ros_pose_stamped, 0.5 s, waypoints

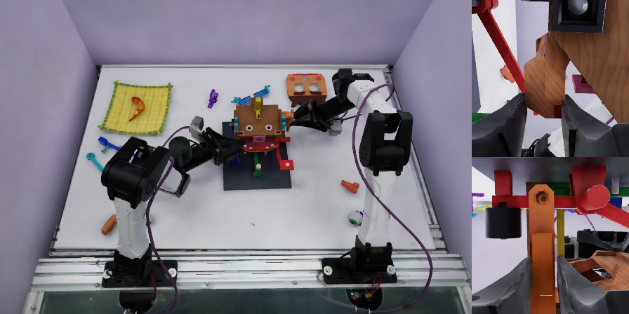R 453 -153 89, -2 70 -71, -100 -3 0, 18. L 343 25 119, 53 -85 -3, 4 -1 100, 27. Camera -164 54 954, 49 -2 -87, -2 -100 1
right_pose: {position: {x: 0.4527, y: -0.1535, z: 0.0891}, orientation: {x: -0.663, y: 0.644, z: 0.272, w: 0.267}}
right_gripper: {position: 0.0179}
left_pose: {position: {x: 0.3426, y: 0.0245, z: 0.1190}, orientation: {x: 0.686, y: 0.206, z: 0.180, w: 0.674}}
left_gripper: {position: 0.0267}

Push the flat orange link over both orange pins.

right_pose: {position: {x: 0.4527, y: -0.1464, z: 0.0896}, orientation: {x: -0.660, y: 0.647, z: 0.272, w: 0.270}}
right_gripper: {position: 0.0000}
left_pose: {position: {x: 0.3433, y: 0.0253, z: 0.1187}, orientation: {x: 0.686, y: 0.206, z: 0.180, w: 0.674}}
left_gripper: {position: 0.0000}
